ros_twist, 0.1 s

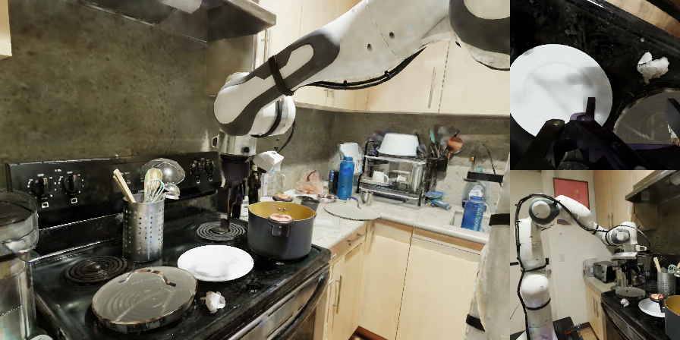R 536 -74 193, 4 0 -100, -35 94 -2, 70. Camera 86 464 441, 57 -80 -17, -81 -59 6

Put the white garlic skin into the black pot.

twist: {linear: {x: -0.023, y: 0.096, z: -0.094}, angular: {x: 0.01, y: 0.09, z: 0.18}}
gripper: {position: 0.073}
